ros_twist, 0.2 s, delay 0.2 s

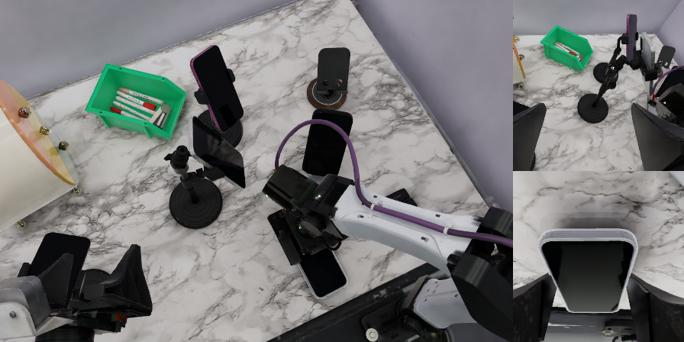R 193 -179 24, 3 3 -100, 3 -100 -3, 76. L 264 129 340, 92 -36 -13, -32 -91 26, 90. Camera 121 -16 853, 30 -15 -94, -41 -91 1

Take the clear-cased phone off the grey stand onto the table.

right_twist: {linear: {x: 0.000, y: -0.001, z: -0.002}, angular: {x: -0.02, y: 0.01, z: 0.02}}
right_gripper: {position: 0.036}
left_twist: {linear: {x: 0.000, y: 0.000, z: 0.000}, angular: {x: 0.00, y: 0.00, z: 0.00}}
left_gripper: {position: 0.090}
